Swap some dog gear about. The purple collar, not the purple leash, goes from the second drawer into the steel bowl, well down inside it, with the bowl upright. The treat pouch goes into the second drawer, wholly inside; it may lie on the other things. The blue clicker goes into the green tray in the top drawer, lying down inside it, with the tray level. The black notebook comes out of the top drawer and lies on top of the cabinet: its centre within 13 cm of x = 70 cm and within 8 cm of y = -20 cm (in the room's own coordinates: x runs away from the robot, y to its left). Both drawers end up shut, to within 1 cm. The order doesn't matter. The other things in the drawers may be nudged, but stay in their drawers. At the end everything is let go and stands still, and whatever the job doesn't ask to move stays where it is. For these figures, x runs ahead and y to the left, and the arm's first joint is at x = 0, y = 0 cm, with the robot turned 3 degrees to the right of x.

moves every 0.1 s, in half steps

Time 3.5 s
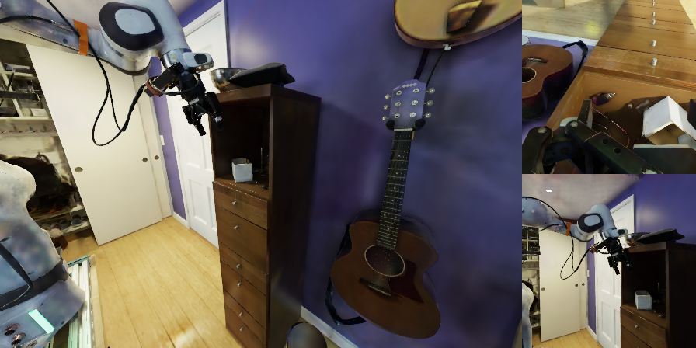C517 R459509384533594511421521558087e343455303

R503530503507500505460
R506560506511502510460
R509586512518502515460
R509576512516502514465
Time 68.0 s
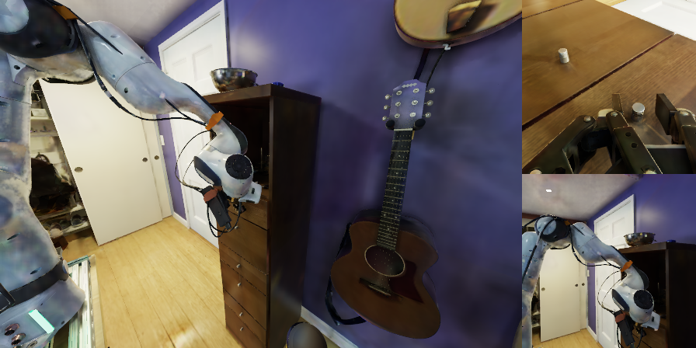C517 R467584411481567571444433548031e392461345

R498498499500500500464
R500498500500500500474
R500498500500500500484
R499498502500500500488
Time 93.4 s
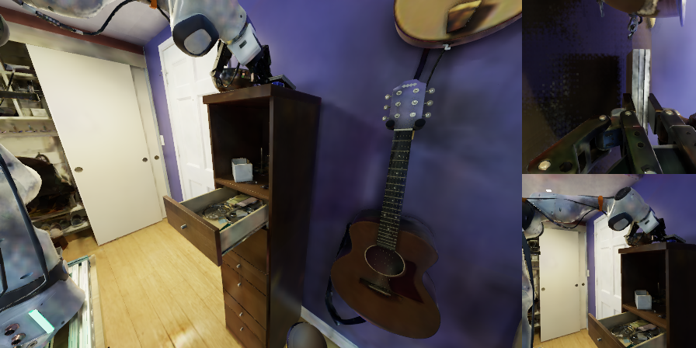C517 R506461422548539578531409527016e369451325

R522504521
R520500520
R520500520
R517500517
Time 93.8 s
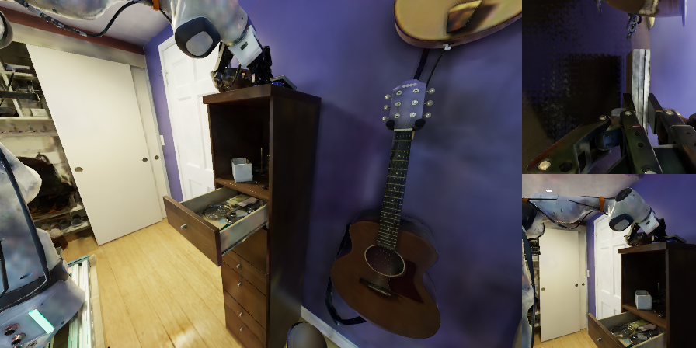C517 R507461423549539578530408526016e370452326

R515502512
R511500506
R504498499
hold
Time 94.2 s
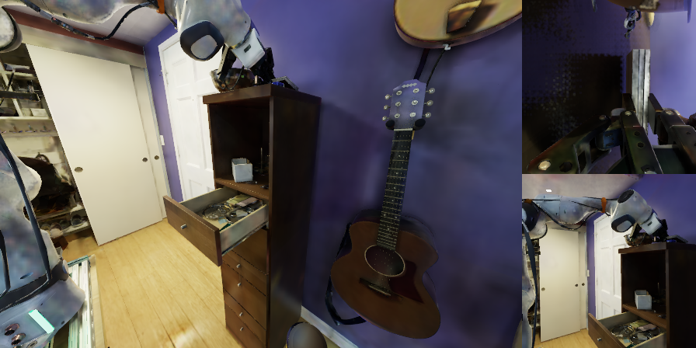C517 R509462425549538578530408526016e372452328

R498498495
R496500494
R495500496
R494502498
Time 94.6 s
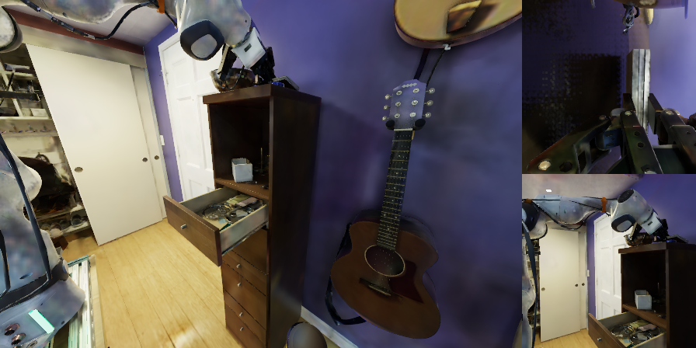C517 R510461425549538578530408526016e372452328

R494502498
R494502498
R494502498
R494502498
R494502498500500500529
R494502498500500500529
R494502498500500500529
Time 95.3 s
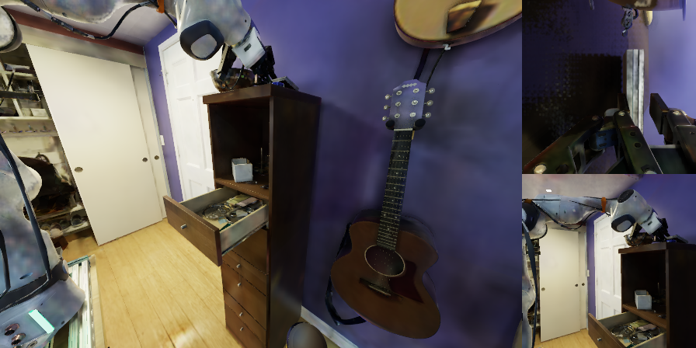C517 R509461425549538578530408526030e372452328

R494504498500500500519
R496506499500500500510
R497506497
R499506497
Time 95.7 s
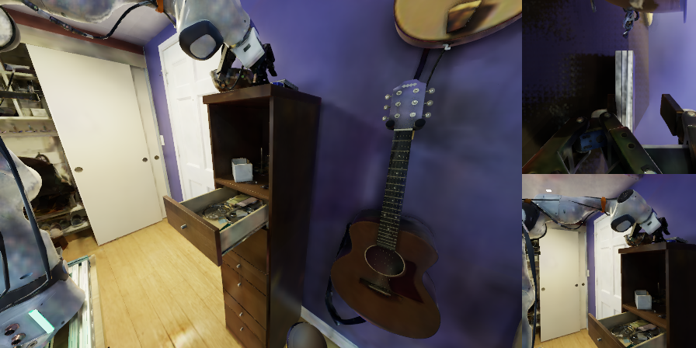C517 R509461424549538578530408526045e371452328

hold
hold
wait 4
R491496484
R480496467
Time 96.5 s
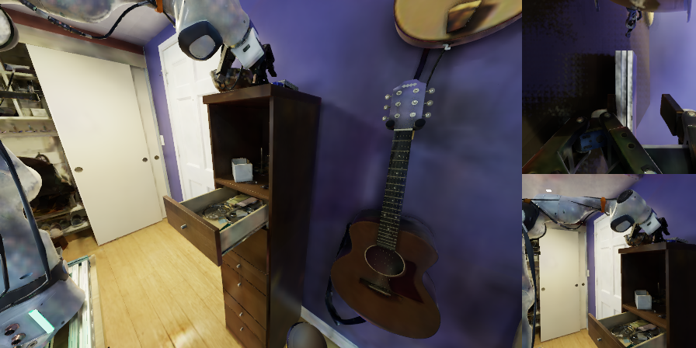C517 R509462424549538578529408526045e370452327

R471488449491496495500
R467482437481492489500
R469478438467486484500
R473480444456484480500
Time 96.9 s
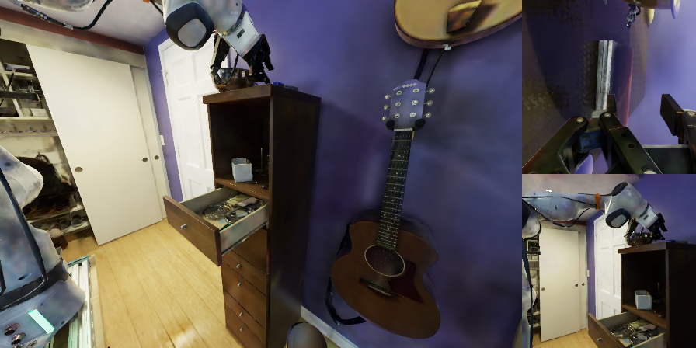C517 R505457416550540577522409534045e366451323

R482482449452482479500
R491484454451482478500
R500484458449480477500
R506484460449478477500
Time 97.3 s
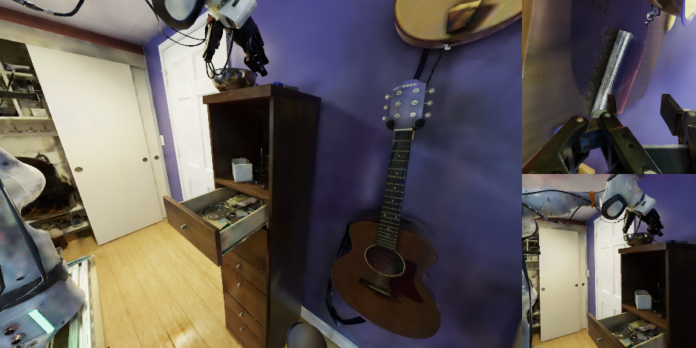C517 R501454410549551571506417555045e363451321

R510486461449476477500
R514490460450474480500
R520498462451470482500
R527504467451468482500
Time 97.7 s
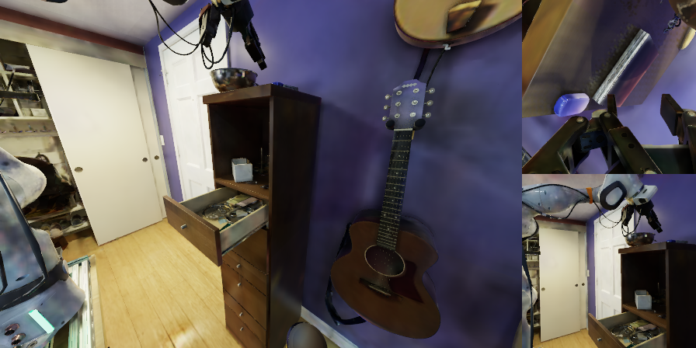C517 R499452405546560566487431571045e364451321

R534510472452466485500
R537514473452466487500
R539514476452466487500
R541514474452466487500
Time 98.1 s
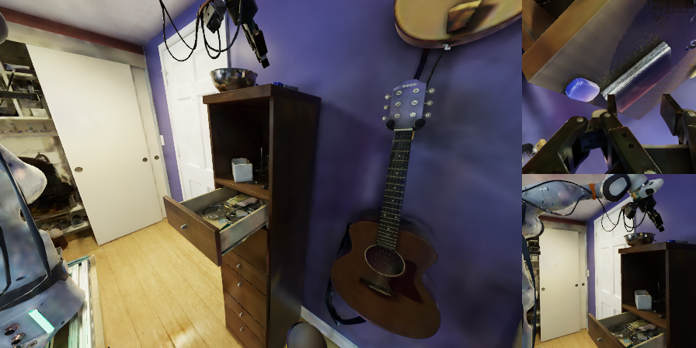C517 R500453402539569561468448579045e369451323

R539512474452466487500
R540512472452466487500
R541512470450466486500
R541514470450466486500
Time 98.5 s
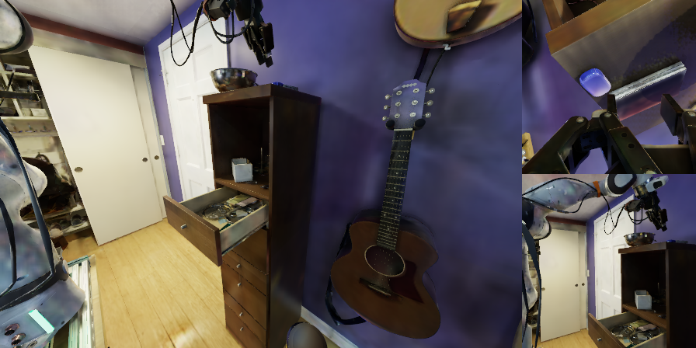C517 R502454399533578554448467579045e376453327

R539512469452468487500
R539512469453470488500
R538510471461478490500
R536510470463478491500
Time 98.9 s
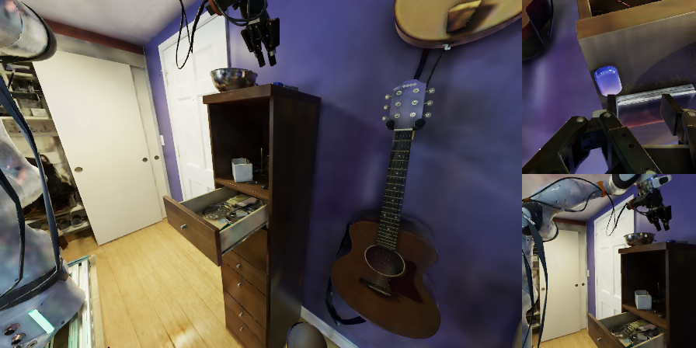C517 R503456397530584545434484573045e382455330

R535510468461478490500
R534510470465482490500
R532508475473490492500
R526506480481498495500
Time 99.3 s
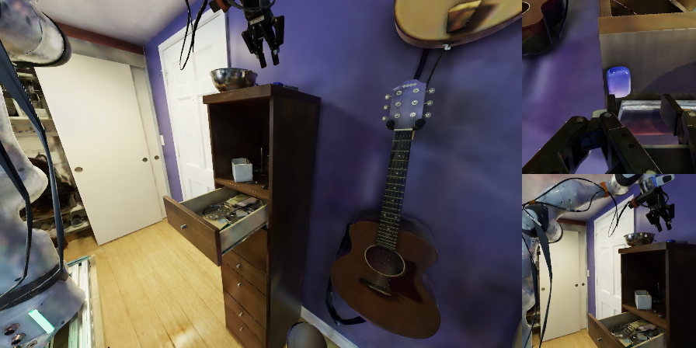C517 R505456395529587539425495566045e387456333

R524506481485502499500
R519506481487504500500
R519506481487504500500
R519506481487506500500
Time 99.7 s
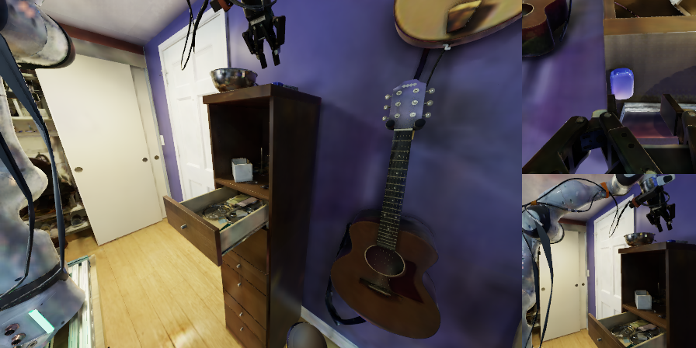C517 R505457394529588537425497566045e388457333

R518502485492504499500
R513496492494504498500
R508490496
R500488500
